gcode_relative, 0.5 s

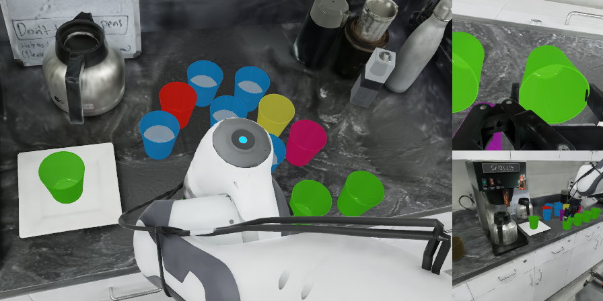R 503 17 82, 17 3 -98, -13 99 1, 73. Camera 178 164 854, 49 -26 -83, -24 -96 15

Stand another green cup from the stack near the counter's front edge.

G91 G1 X-0.1 Y-0.6 Z0.1 A0.2 B0.0 C0.1 S88.3
